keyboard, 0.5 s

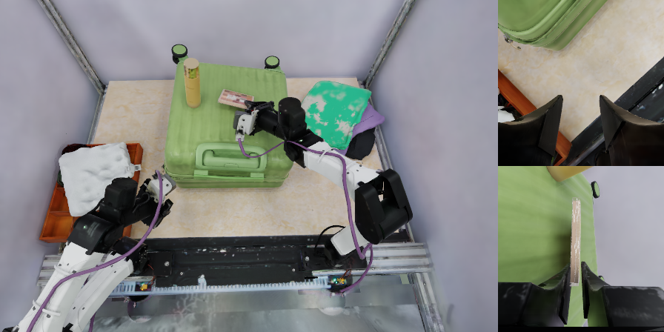R 2 689 566, -79 17 59, 19 -85 49, 13. L -251 818 290, 42 70 57, 72 12 -68, 49. Camera 956, 1 89 46, 100 -1 0

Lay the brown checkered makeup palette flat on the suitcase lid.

R> a1 s1 k1 q2 l5 z7
